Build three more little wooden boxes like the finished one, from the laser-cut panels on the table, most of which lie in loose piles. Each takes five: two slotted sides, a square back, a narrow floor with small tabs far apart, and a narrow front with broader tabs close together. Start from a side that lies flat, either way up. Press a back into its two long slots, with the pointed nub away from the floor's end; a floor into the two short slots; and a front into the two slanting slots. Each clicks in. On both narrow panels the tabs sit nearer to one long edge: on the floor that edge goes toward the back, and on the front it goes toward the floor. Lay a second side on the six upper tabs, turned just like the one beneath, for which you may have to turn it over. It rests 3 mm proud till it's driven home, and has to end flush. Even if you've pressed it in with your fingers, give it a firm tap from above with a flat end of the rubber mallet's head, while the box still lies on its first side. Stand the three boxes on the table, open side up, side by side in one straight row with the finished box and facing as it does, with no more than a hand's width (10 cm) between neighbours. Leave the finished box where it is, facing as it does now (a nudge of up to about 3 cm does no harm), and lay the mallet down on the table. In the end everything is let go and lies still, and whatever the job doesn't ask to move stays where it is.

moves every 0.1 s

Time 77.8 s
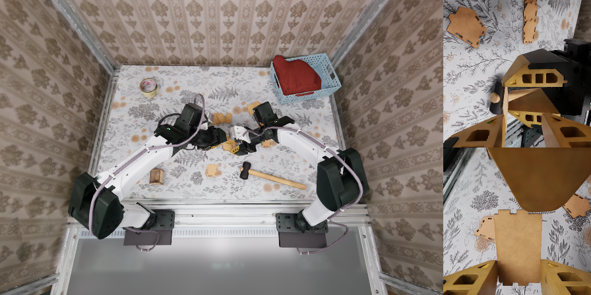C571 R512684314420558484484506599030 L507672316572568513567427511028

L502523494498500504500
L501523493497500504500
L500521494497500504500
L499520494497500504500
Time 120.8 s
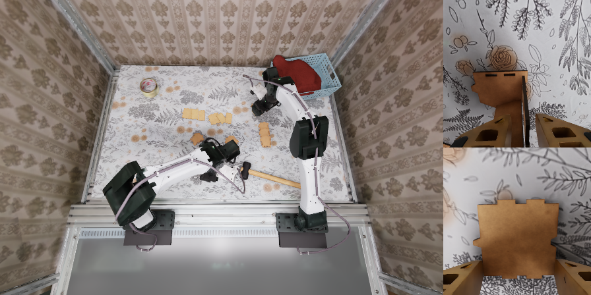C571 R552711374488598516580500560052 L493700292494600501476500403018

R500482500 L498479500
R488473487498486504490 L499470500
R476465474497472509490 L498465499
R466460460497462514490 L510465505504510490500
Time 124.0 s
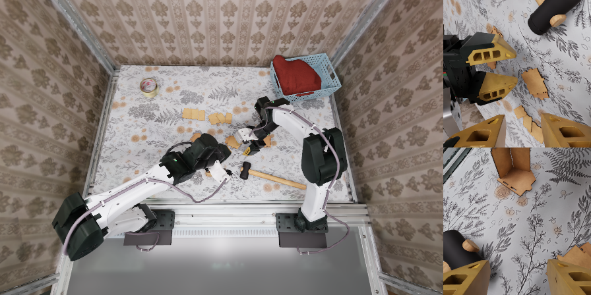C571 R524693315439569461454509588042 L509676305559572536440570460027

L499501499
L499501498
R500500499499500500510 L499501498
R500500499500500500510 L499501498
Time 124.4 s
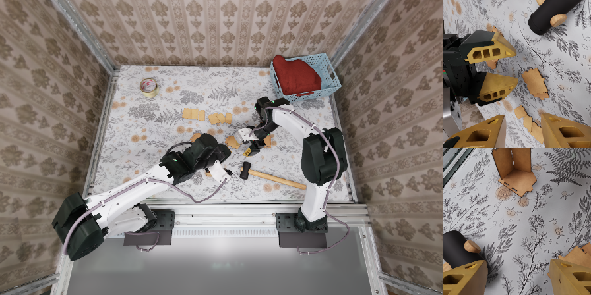C571 R524693315439568461454510588048 L509676305559572536440570460027

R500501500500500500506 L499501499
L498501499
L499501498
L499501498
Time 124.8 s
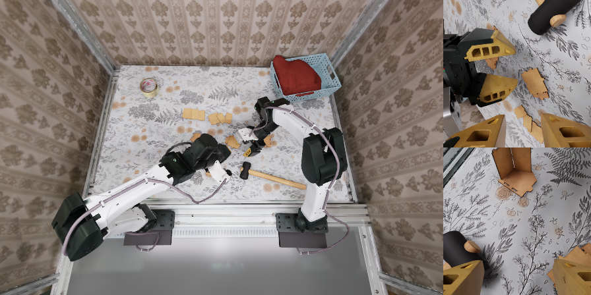C571 R524693315439568461454510588051 L509676305559572536440570460027

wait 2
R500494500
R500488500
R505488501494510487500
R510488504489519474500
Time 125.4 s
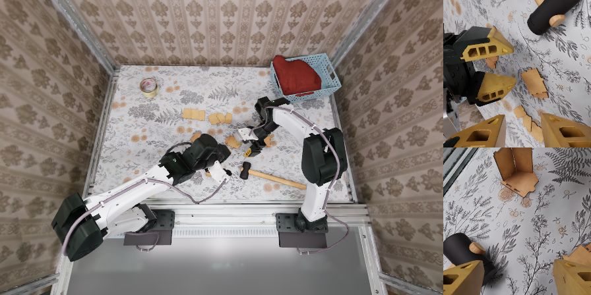C571 R524692314439568460456513589051 L509676305559572536440570460027

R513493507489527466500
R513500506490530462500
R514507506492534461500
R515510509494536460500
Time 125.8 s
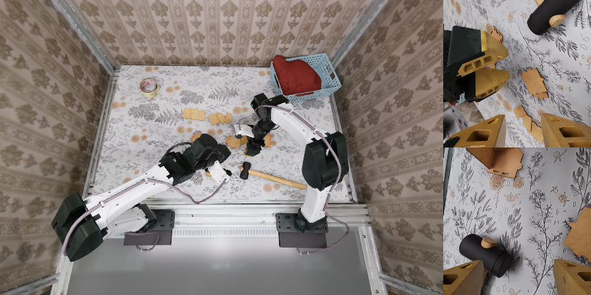C571 R527691314456582465492536593051 L509676305559572536440570460027

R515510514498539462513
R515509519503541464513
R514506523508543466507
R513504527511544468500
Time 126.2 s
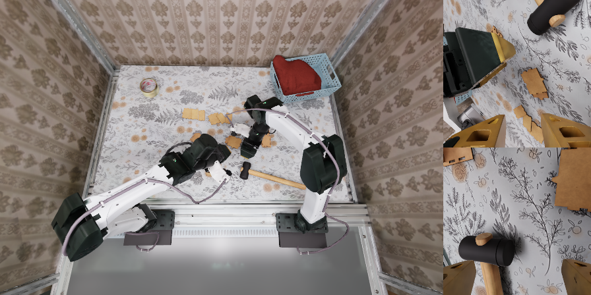C571 R530694315476593473538535586064 L509676305559572536440570460027

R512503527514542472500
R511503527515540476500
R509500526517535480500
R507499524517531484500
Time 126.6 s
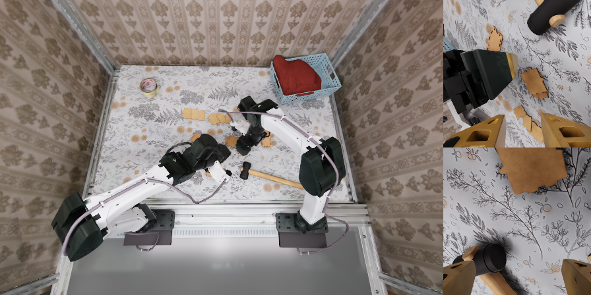C571 R532695318491598485571517568064 L509676305559572536440570460027

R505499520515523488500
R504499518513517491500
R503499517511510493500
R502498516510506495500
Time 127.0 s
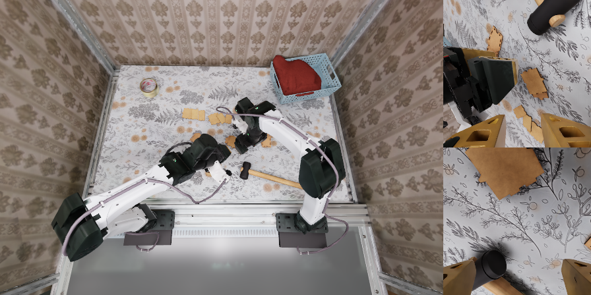C571 R533695319496599490581509557064 L509676305559572536440570460027

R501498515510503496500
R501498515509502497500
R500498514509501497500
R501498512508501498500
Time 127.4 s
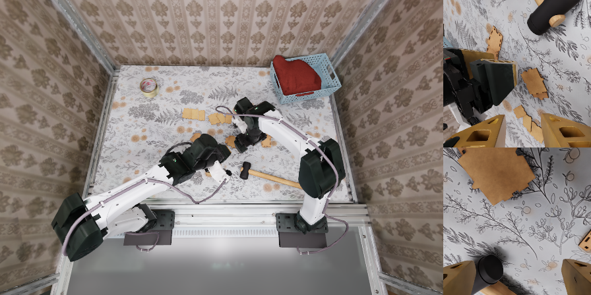C571 R533695321498600495583505555064 L509676305559572536440570460027

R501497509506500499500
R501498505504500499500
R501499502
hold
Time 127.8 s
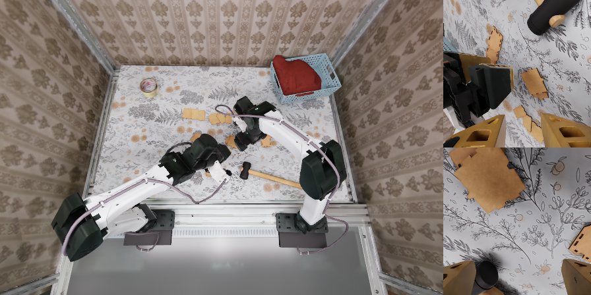C571 R533694323499600500583501555064 L509676305559572536440570460027

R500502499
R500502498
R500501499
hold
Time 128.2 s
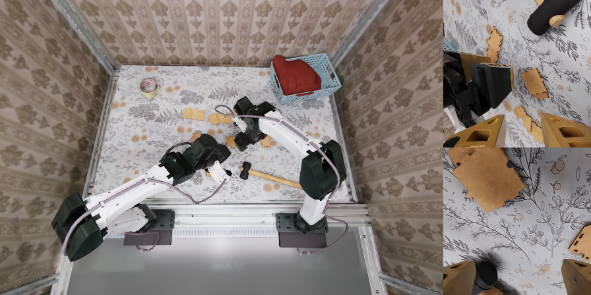C571 R533695323499600500583501555064 L509676305559572536440570460027

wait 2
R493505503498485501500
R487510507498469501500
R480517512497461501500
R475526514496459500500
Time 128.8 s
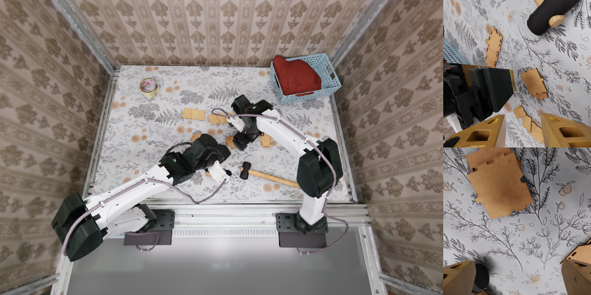C571 R530695326498600501568500573064 L509676305559572536440570460027

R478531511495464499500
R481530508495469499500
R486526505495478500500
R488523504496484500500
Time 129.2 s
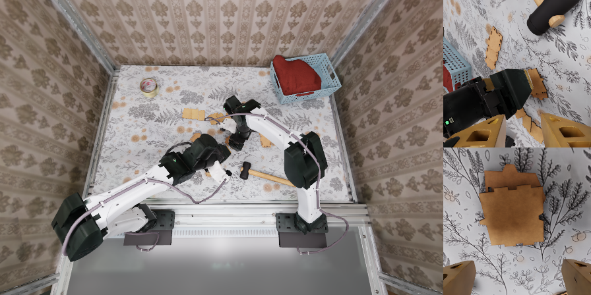C571 R525702329500600498546502589064 L509676305559572536440569460027

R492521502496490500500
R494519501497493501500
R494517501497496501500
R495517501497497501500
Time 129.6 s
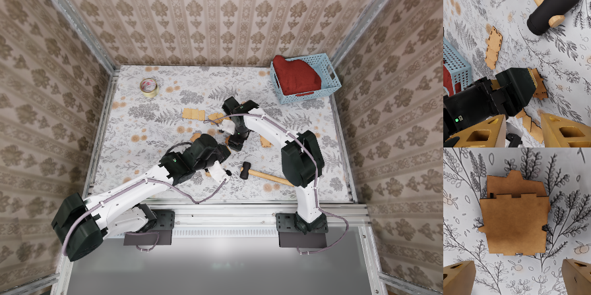C571 R524704329500600498542502591064 L509676305559572536440569460027

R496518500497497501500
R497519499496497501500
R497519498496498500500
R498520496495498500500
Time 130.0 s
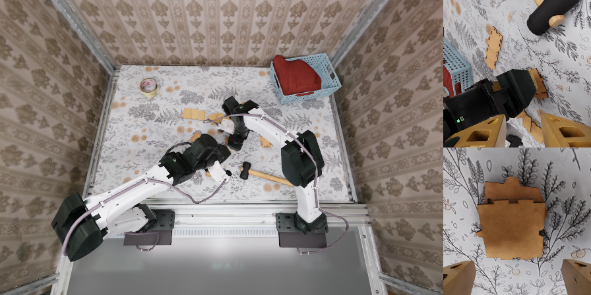C571 R523704330500600499541501591064 L509676305559572536440569460027

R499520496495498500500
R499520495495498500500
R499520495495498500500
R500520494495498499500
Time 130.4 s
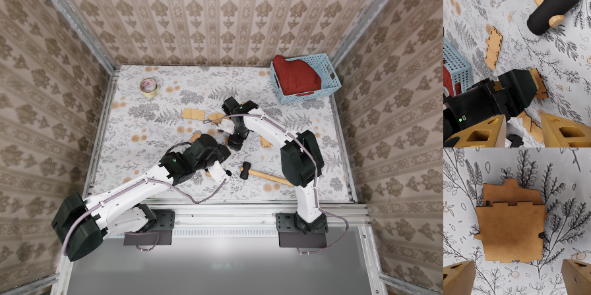C571 R523705330499600499541501591064 L509676305559572536440569460027

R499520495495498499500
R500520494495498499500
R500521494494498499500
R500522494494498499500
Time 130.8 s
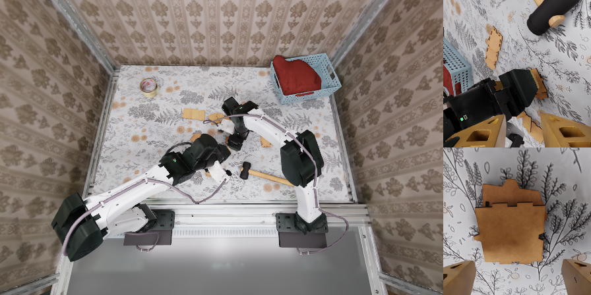C571 R523705330499600500541501591064 L509676305559572536440569460027

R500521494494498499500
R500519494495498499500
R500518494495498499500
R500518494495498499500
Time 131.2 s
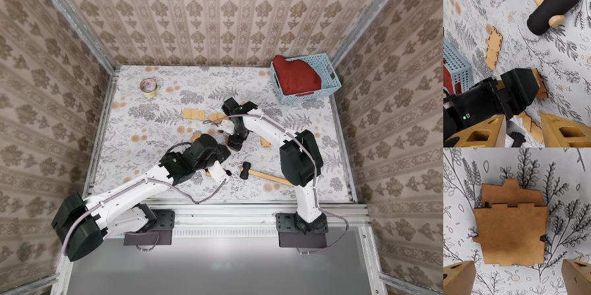C571 R523707330500600499541501591064 L509676305559572536440569460027

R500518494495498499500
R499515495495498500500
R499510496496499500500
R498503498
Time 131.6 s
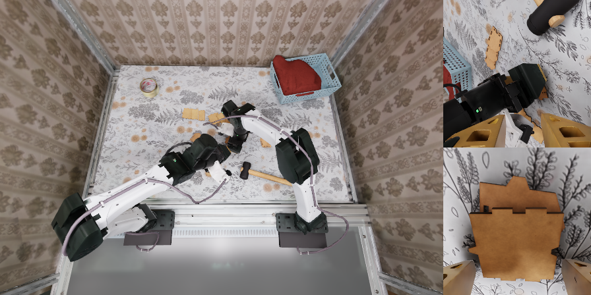C571 R524711329501600495540504592064 L509676305559572536440569460027

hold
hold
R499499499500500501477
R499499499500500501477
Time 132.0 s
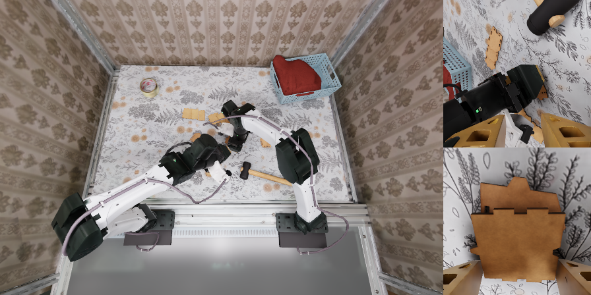C571 R523711329501600495540504592053 L509676305559572536440569460027

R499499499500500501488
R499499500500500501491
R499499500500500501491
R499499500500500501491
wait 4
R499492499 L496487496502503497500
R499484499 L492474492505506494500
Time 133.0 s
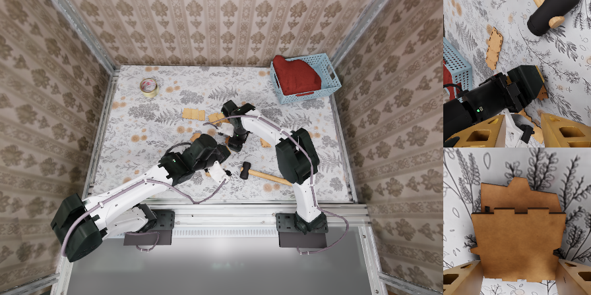C571 R523711329501600495540505592052 L508675304561571536441571461027

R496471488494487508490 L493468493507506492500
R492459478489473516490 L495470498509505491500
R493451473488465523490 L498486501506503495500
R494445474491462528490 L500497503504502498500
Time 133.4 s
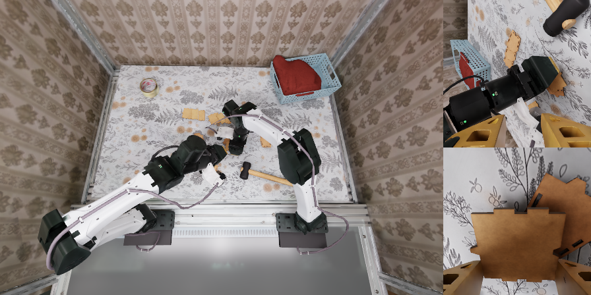C571 R520706322489598481515520597052 L506667301567564537445577467027

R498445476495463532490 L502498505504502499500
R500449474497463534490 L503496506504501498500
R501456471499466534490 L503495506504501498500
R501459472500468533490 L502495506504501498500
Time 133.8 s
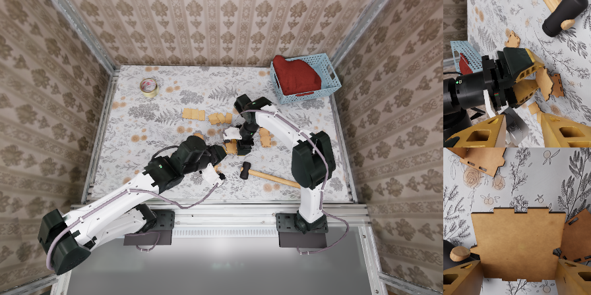C571 R519696318468590472479523595052 L506667301568564537445577468027

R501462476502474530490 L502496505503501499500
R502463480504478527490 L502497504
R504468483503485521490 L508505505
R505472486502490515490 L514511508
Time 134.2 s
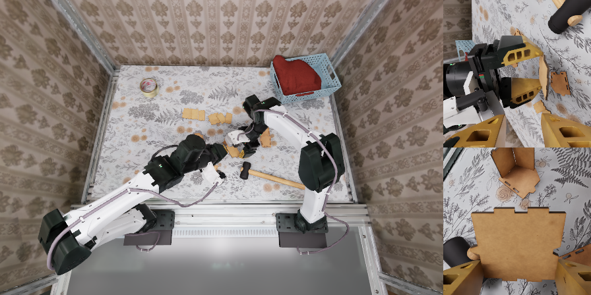C571 R519690312451579463452510587052 L507666303569562538446579470027

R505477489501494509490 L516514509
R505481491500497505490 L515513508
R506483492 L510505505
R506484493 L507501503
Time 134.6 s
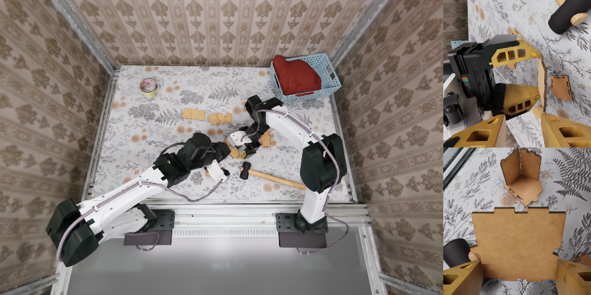C571 R519688311448577462447506585052 L510670306568563538445578470027

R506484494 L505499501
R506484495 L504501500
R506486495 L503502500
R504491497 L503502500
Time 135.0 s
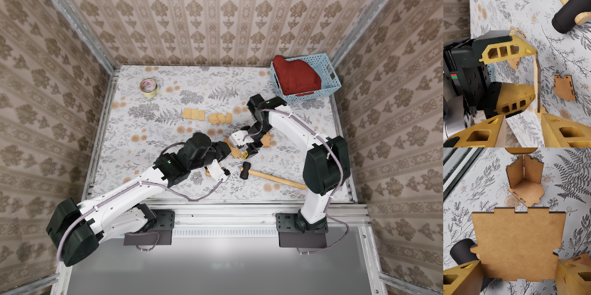C571 R520685310447576462448506585052 L510670306569562538446579470027

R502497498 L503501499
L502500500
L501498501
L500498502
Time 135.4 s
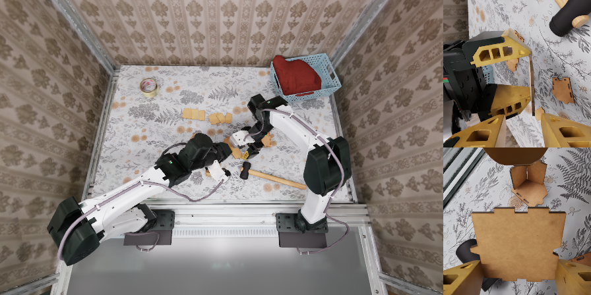C571 R521684310447576461448507585052 L511671306569562538445578470027

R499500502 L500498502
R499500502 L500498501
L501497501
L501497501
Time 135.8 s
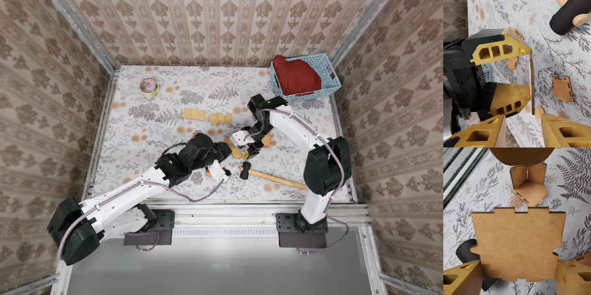C571 R521684310447576461448507585052 L511671306568562538445578470027

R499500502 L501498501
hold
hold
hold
